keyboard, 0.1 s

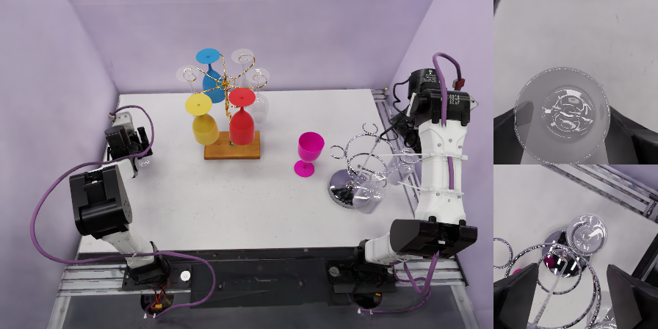R 419 638 473, 52 78 35, 45 10 -89, 71. L -411 865 624, -22 51 83, 96 -2 28, 69. Camera 954, -2 84 53, 100 2 0

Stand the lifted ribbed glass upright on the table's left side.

R> d1 f1 L> f2 w1 x41
